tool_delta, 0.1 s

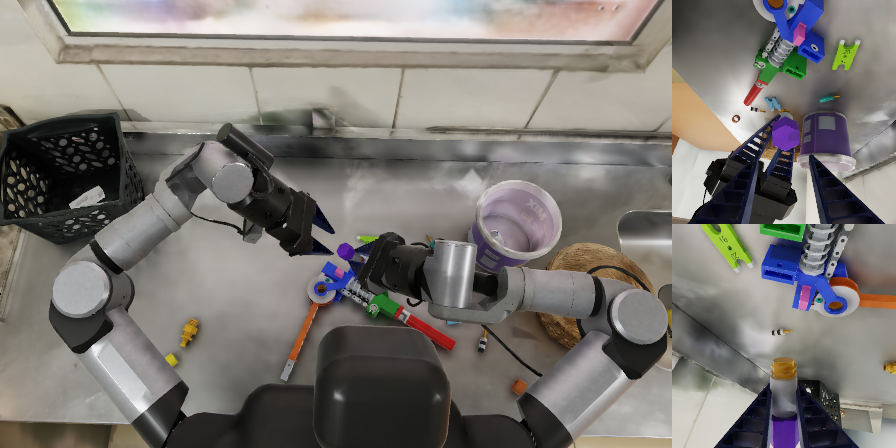R 53 990 358, -44 80 41, -44 21 -87, 21. L 0 931 368, 59 80 -13, 6 12 99, 45. Camera 1181, 1 92 40, 100 -1 0

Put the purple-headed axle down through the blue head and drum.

R500500500500500500479 L500500503500500500501
